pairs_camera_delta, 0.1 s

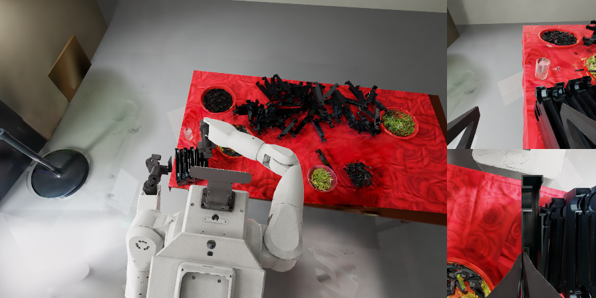R -89 44 1449, 1 78 63, -100 7 -7, 2. L -334 47 1399, 9 -67 73, 99 12 -2, 89. Camera 1482, 2 -45 -89

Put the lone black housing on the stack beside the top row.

R: position x=-29 y=+12 z=+11 rotation rx=+0.1 ry=+0.5 rz=-0.1 grip=-1 | L: position x=-3 y=+0 z=+1 rotation rx=-0.3 ry=+0.0 rz=+0.1
